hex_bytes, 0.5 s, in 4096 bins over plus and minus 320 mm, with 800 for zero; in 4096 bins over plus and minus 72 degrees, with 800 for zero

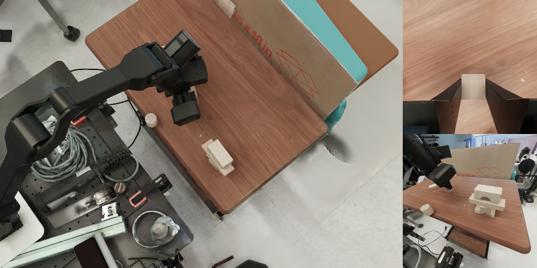R -27 1066 408, 38 92 10, 26 0 -97, 25. Camera 1115, 0 96 27, 100 0 0

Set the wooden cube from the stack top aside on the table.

7CB7BA81E7F1811821C73
